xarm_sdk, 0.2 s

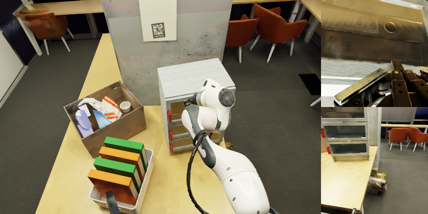R 772 171 581, 62 35 -70, -49 87 0, 0. Camera 5 207 1389, 66 10 -74, 7 -99 -7
arm.set_servo_cartesian([772.0, 170.7, 581.5, -179.8, 45.2, -150.5])
arm.set_gripper_position(4)

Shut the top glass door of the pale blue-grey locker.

arm.set_servo_cartesian([756.7, 166.5, 577.6, -179.7, 44.9, -150.5])
arm.set_gripper_position(0)
